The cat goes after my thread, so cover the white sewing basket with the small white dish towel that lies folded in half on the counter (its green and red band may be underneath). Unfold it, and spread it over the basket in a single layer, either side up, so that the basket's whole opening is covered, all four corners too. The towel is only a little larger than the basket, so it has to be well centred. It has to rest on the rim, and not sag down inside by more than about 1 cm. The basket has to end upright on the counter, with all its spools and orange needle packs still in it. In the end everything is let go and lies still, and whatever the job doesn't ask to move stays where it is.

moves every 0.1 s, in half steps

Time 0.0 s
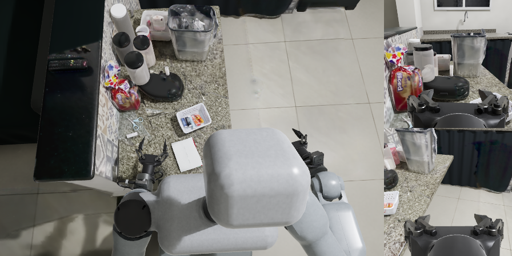C572 R595786339476555580596499529090e616720188 L460787330511526596599501489090e442735177

R496502499495486491460 L508498499489512505460
R492502497488474484460 L518498500478522511460
R492502499487468478460 L520484505480528515460
R490500501489466476473 L519480507482530516474e415504535
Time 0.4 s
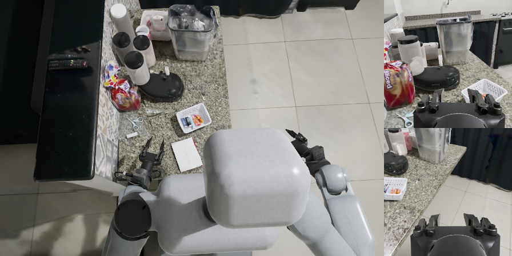C572 R593787338470564571589493545045e624716193 L463787329522541588596506473045e432735180

R488502498491464477485e571450556 L515480506482530516485e411506544
R488504498491464477493e569448560 L515478506484530516494
R484508496491464477500 L515478508487532518500
R484506498493464477500 L513480508487532518500
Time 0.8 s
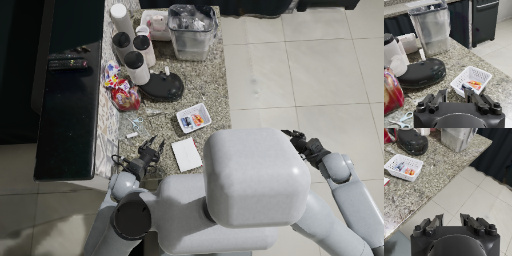C572 R590788337465573559574483566034e636708204 L466785329535556575587511451035e414736192

R484506498495466477500 L509480507489532519500
R484506498495466477500 L509478507491532519500e395472593
R480506495497464479500e540464560 L507480507491534519500e391454600
R478506497499464478500e538464562 L505482505493536521500
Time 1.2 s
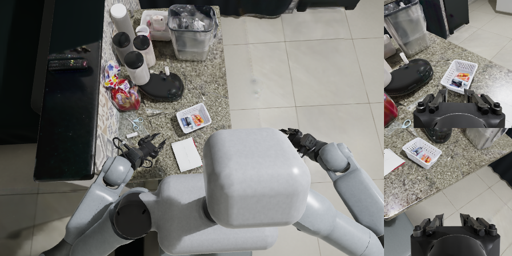C572 R587789336464580548553475581034e644702214 L468781330544566561570517431035e394730210

R479510493497464477500 L503486506495534520500
R473508492499462480500 L503486506495534520500e428432597
R472508496501462480500 L501488508498534518500e436420596
R473510494503464480500 L501490506498536518500
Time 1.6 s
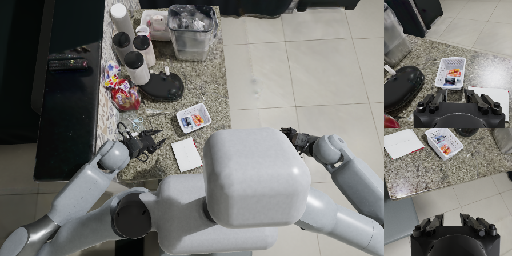C572 R583791335466585539527469591034e649699224 L469779331548574547548522415035e381718228

R469508494502462482500 L501494504498536516500
R469510492502462482500 L503492508500536516500
R469510494504462482500 L501496510500536516500
R465510491504462484500 L501496508500536514500
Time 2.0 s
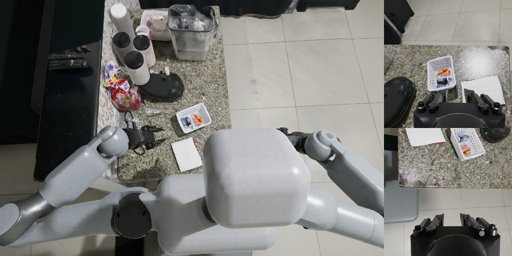C572 R578794333468589533498465594034e652698234 L470778332551580532521525405035e376706245

R465512491506462485500 L501500510502536514500
R465512491506462485500 L503502510502536514500
R463514487506462487500 L505508509500538512500
R461514491508462487500 L505510509500538512500
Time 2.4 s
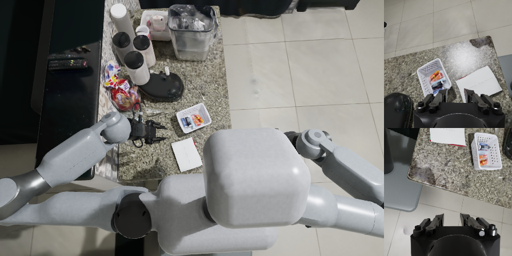C572 R572796332470591530471462588034e654698243 L472778333551584519493526404035e375693260

R461516489506462487500 L505516507500536512500
R458516484506460487500 L509518507500536512500
R457516486506460489500 L511526506500536512500
R456518484506460489500 L513528508500538512500
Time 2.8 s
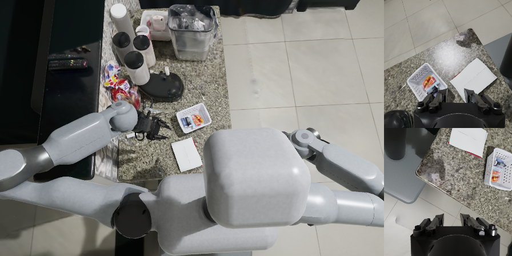C572 R565799330471592526445462574034e656699253 L475782335547588506465525410035e380682277

R456520484508460489500 L517534506500538512500
R452520481507460491500 L519538509500536514500
R452520481505460491500 L523544507500536514500
R450522481505460491500 L525548509500538514500
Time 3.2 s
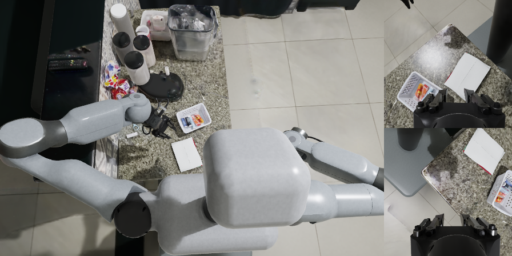C572 R557803327472593524424463554034e656701265 L479790336538592495440520423035e390676297

R448522483505460491500 L527554508500538514500
R446522479505460491500 L531560508502536514500
R448522481505460491500 L535564507502534514500
R448524481505462493500 L535564507502532514500
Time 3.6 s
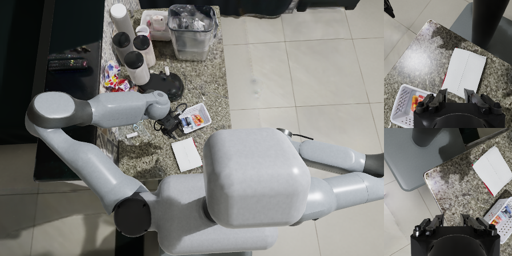C572 R548807324472594521411467530034e653704279 L486802338526596487420514441035e405676316

R463516487503474494500 L525544505503520510500
R466516485503478494500 L525544505503518510500
R459518488505474493500 L529556508502524512500
R459520486503474492500 L532554504503524510500
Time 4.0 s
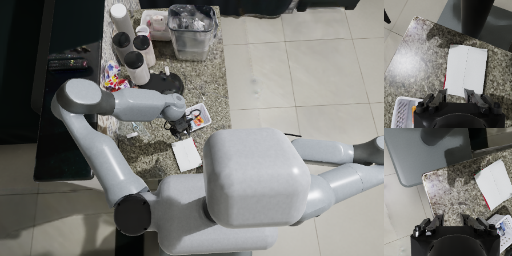C572 R542811322473594519405471513034e649708291 L492812339516598486411508455035e419680327

R457518486503474492500 L529556506503520510500
R455520486503472492500 L531560506504520513500
R452520483503472492500 L536564505504522515500
R444524480503470490500 L520538505503512508500
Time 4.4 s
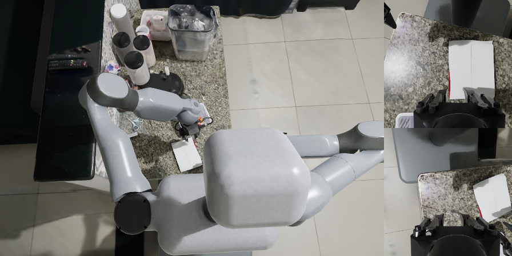C572 R534814320476596517403477496034e641712305 L499823339506599487405501468035e433687335

R435528477504466488500 L506514503e499524504
R446522483501474490500 L497500506e480518495
R444522482501478490500
R438526479502478486500
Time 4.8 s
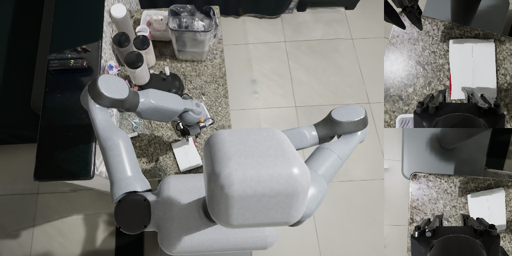C572 R525819317482597515403485479034e627718321 L499823340505599487405501469035e433690336

R431526476502476486500
R450516483499484494500e417504559
R459512486499492494500e425494548 Le486514496
R469512494499496490500 Le484516496
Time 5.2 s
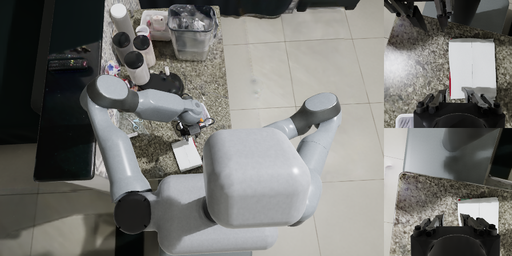C572 R517823314488598513404492471034e610720332 L499823340505599487405501469035e432690335

R463512489499494492500
R467510491499496494500e429492535
R473508492499496494500e433480533
R478506499503494494500
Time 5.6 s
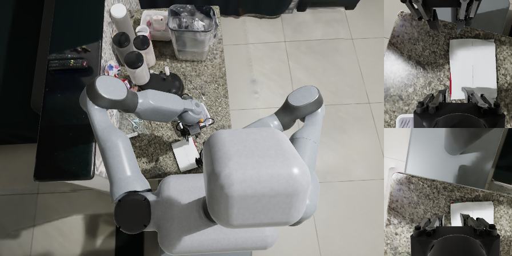C572 R511825312492599512405496469034e598720338 L499823340505599487405501468035e431691335

R482506498
R485506494499498496500 Le488514496
R487506494e455476518 Le486514496
R482504496500498498500e453470520
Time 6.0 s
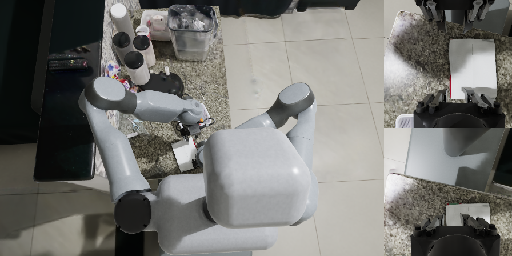C572 R509826311494599511405498469034e591718341 L499823340505599487405501468035e430693335

R490502503
R494502501
hold
hold
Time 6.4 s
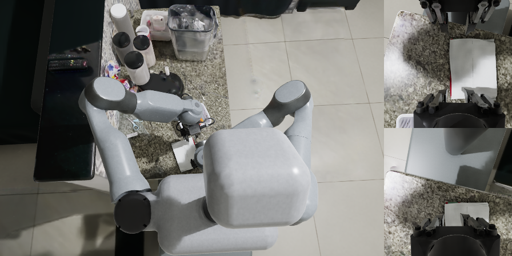C572 R508827311495599512405499468034e588717342 L499823340505599487405501468035e430693335

hold
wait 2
R503522506500498498500 L501524506
R504542513 L502542512
R505538511 L501538508
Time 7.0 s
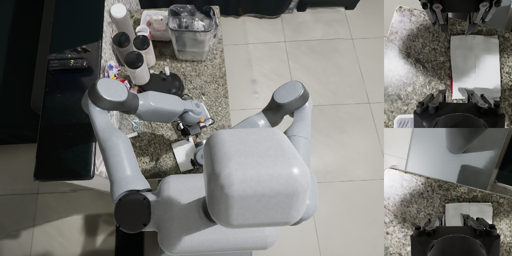C572 R508831313496599512406500467034e587718342 L499828341505599488405501468035e431696336

R505532509 L501530510500498500500
R503528508498498500500 L503530510
R505528509e500502500 L501528508
R505522509 L499524506e500524500
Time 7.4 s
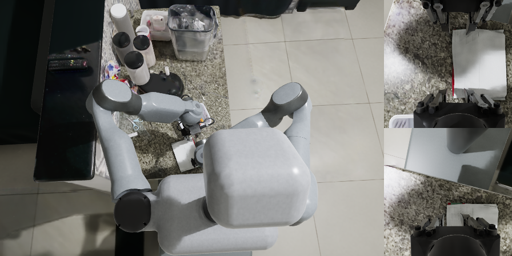C572 R509837314496599511406500466034e587719342 L499833344505599488405501468035e433700336

R505518507 L501518504e498522500
R501510504 L502510500
R502512500 L502508500
R500514500 L500512500
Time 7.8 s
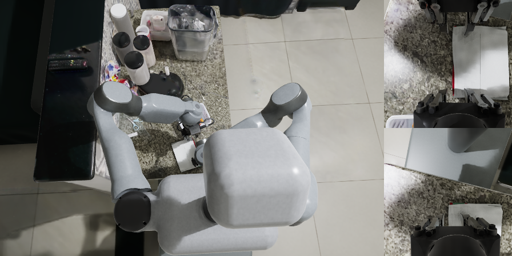C572 R509839315496599511406500466034e587720341 L499836344505599488406501467035e433703336

R500516498 L502516498
R498514498 L500516498
R498510498e507516495 L500510498
R500506498e509514495 L500506498
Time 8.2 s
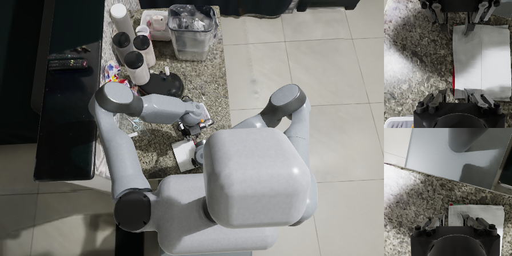C572 R509841315496599512406500466033e587722341 L499837344505599488405501467035e433704336

R500506498 L500506498
R500506498 L500506498
R500506498 L500506498
R500506498 L500506498
R502506498 L500506498
R502506498 L500506498
R500506498 L500506498
R500506498 L500504498
R502506498 L500504498
R502506498 L500506498
R502506498 L500506498
R502506498 L500506498
R504498501500498500500 L500498498500498500500
R504492501 L500492500500496500500
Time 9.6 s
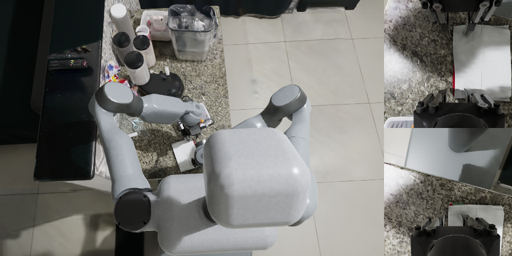C572 R509840315496599512406500465033e587722341 L499837344505599488406501467035e433704336

R504494501 L500494500
R504496501 L500496498
R504498501
hold
hold
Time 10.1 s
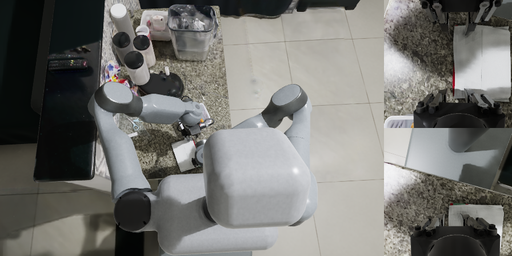C572 R509840315495599512406500465033e588722341 L499837344505599488406501466035e433704336

R502500500500498500467 L500498500500500500466
R502500500500498500467 L500498500500500500466
R502500500500500500477 L500500500500500500477
R500500500500500500492 L500500500500500500492
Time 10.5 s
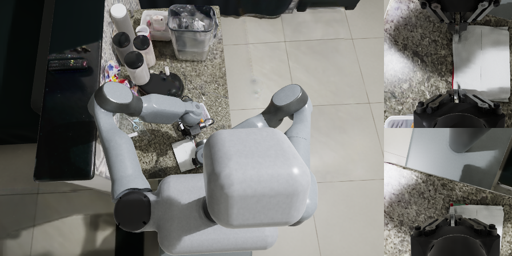C572 R509840315496599511407500465009e588721341 L499837344505599488406501466009e433704336

R500500500500500500492 L500500500500500500492
R500500500500500500492 L500500500500500500492
hold
hold
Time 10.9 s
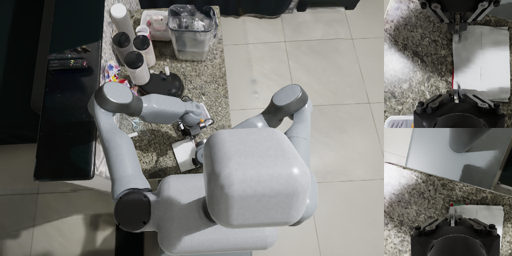C572 R509840315496599512406500465009e588721341 L499837344505599488406501466009e433704336

hold
hold
R492482497 L494482497
R485464494 L487462494
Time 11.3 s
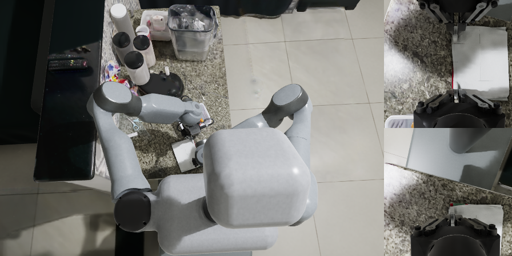C572 R509838315496599511406500465009e588721341 L499835343505599488406501466009e431702336

R473440492 L477442493
R467428489 L473430490
R475450495 L484454496
R486480498 L498484500
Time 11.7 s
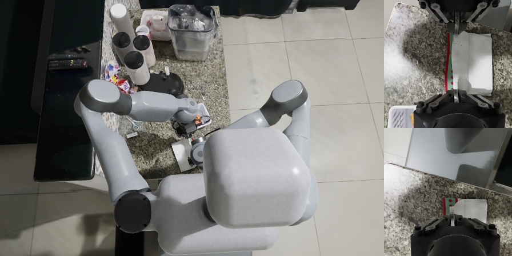C572 R505828314496599512406500465009e586717342 L495825343505599488406501465009e426695333

R498498498
hold
hold
hold
R496468497500500500506 L498468498500500500506
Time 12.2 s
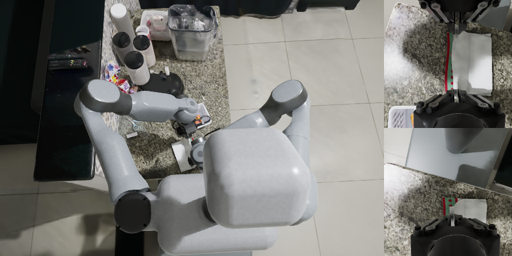C572 R505827313496599511406500465009e585716343 L495824342505599488406500466009e425694333

R492436497 L494438497
R486410500 L494410503
R486400502e490410511 L492402501
R486390502e486390510 L494392501
